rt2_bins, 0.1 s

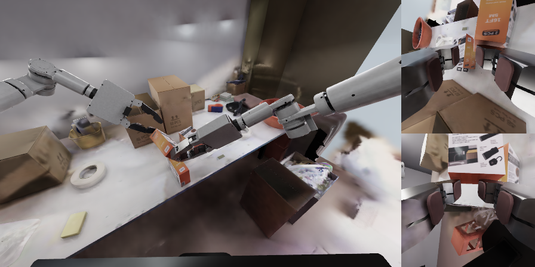R 459 111 197, 0 83 -56, 39 -51 -76, 45. L 629 225 240, 12 -73 -67, -55 51 -66, 45. Base. Camera 56 2 639, 79 1 -62, -1 -100 -2

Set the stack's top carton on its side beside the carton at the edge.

0 124 131 129 133 129 126 141 125 130 129 129 128 127 145 128 128 128
